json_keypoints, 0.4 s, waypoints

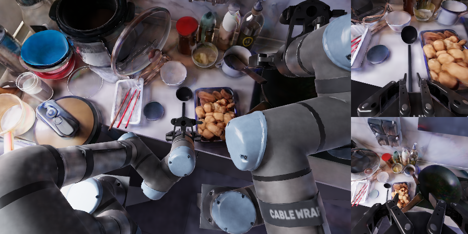R 380 -288 412, 47 -1 -88, 2 -100 2, 88. L 281 -58 44, 53 3 -85, 5 -100 0, 33. Camera 42 -81 900, 33 7 -94, 9 -99 -4
{"right": {"points": [323.8, -286.9, 517.9, 379.2, -234.7, 410.7, 381.2, -342.3, 413.4]}, "left": {"points": [218.1, -61.7, 145.9, 282.8, -84.8, 44.0, 280.1, -31.6, 44.2]}}

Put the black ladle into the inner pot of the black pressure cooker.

{"left": {"points": [213.6, -56.7, 119.9, 278.4, -79.7, 18.0, 275.6, -26.4, 18.2]}}
